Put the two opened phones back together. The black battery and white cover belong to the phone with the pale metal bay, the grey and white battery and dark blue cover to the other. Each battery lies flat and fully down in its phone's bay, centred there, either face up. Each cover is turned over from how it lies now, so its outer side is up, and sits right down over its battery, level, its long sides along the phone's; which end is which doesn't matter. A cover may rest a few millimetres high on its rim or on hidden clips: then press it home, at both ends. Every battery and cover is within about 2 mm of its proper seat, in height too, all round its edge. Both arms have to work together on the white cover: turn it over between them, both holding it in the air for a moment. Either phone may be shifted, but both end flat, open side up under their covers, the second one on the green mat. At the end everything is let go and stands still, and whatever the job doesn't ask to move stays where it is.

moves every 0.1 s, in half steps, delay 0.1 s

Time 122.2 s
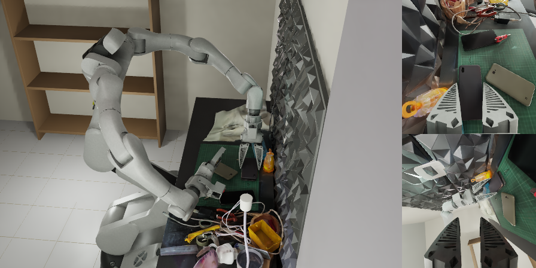C534 R526767608545497589475596516059e436713530 L561806631495592462401501513072e504685707

L496504501
L496504499
L496504499
L496504499
L498504501
L498504501504500501490
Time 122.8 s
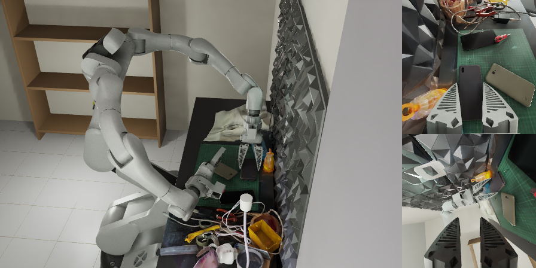C534 R526767608545497589475596516059e436713530 L560807631495592462401500514072e504685706

L498504501
L498504501504500499490
L501504504
L500502502504500499490
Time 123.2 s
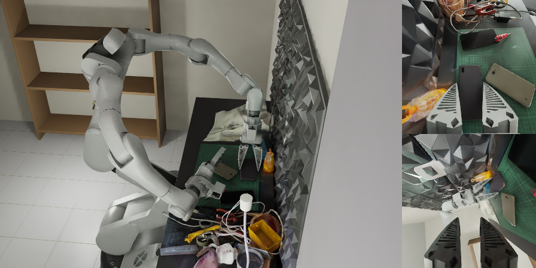C534 R526767608545497589475596516059e436713530 L560807631495593464401500514072e504685705

hold
L500502500504500499490
L500504500
L502504500
